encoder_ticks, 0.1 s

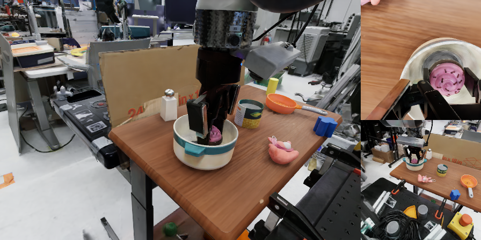R joints 13 21 5 -131 -5 150 7, 495 164 45, -2 -1 -100, -27 96 -1, 50. Camera 268 428 264, 68 -55 -48, -60 -79 6
2199,2286,2102,552,1989,3759,2124,50

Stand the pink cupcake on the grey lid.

2197,2304,2101,548,1992,3794,2124,10
